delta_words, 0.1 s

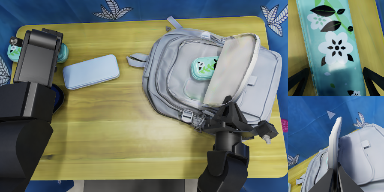R 206 462 75, 20 20 96, 87 42 -27, 5. L -377 620 290, -40 87 28, 21 -21 96, 95. Camera 644, -3 98 19, 100 4 0

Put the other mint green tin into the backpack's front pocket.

R right 0 tipaway 0 close 5 L left 1 up 2 away 1 tipaway 0 close 6
